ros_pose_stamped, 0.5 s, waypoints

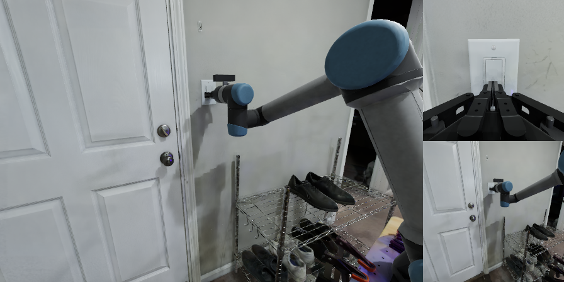R 778 124 521, 98 -19 0, -19 -98 0, 1. Camera 45 625 524, 80 -54 -26, -57 -82 -3
pose: {position: {x: 0.7780, y: 0.1237, z: 0.5210}, orientation: {x: 0.705, y: -0.067, z: 0.703, w: 0.068}}
gripper: {position: 0.0012}

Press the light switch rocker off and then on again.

pose: {position: {x: 0.7829, y: 0.1213, z: 0.5201}, orientation: {x: 0.705, y: -0.067, z: 0.703, w: 0.068}}
gripper: {position: 0.0000}
